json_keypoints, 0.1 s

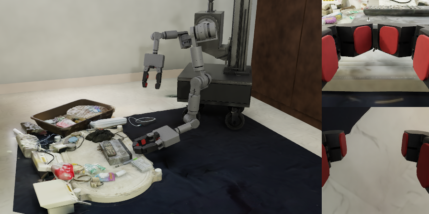R 574 -155 166, 5 30 -95, 98 -17 0, 106. L 418 780 43, 75 63 -20, 64 -77 -6, 2. Base. Camera -176 2415 953, 23 -91 -34, -97 -25 0
{"right": {"points": [567.7, -191.5, 279.9, 512.2, -144.3, 165.7, 636.0, -166.2, 165.7]}, "left": {"points": [328.9, 704.5, 67.3, 425.5, 771.9, 42.2, 411.4, 789.0, 43.4]}, "base": [0.0, 0.0, 0.000]}

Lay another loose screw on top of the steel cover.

{"right": {"points": [567.9, -191.2, 282.6, 512.3, -144.0, 168.4, 636.4, -165.9, 168.4]}, "left": {"points": [329.1, 705.1, 79.5, 425.5, 772.8, 54.4, 411.8, 789.4, 55.6]}, "base": [0.0, 0.1, 0.000]}
